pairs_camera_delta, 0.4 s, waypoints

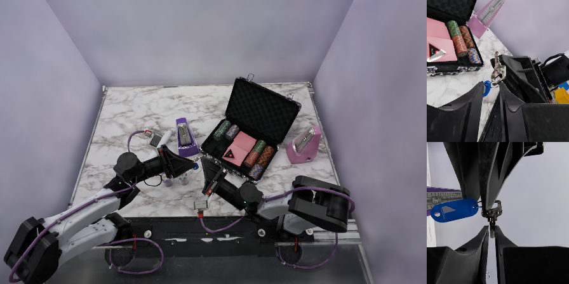R -35 65 752, -82 -56 10, 11 -32 -94, 7. L -77 70 756, 91 -37 19, 28 22 -93, 19. Camera 905, -2 -50 -86

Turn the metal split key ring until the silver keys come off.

R: position x=+2 y=-2 z=+2 rotation rx=-0.1 ry=+0.8 rz=+1.6 grip=-7 | L: position x=+1 y=+1 z=+1 rotation rx=+3.8 ry=-2.5 rz=+1.4 grip=-13
